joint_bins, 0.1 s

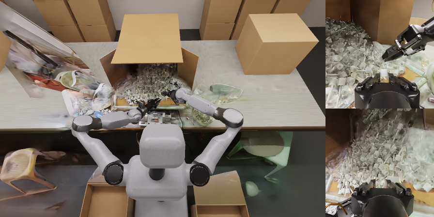R joints -138 -51 102 89 149 -20 28, 665 -21 221, 55 48 -69, 16 -87 -48, 25. L joints 145 47 -90 -102 -101 -11 -15, 638 2 191, 73 -60 -32, -60 -79 10, 18. Camera -165 -46 1307, 54 2 -84, 1 -100 -2

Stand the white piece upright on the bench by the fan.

126 129 131 128 127 127 130 57 128 128 128 128 128 128 128 38
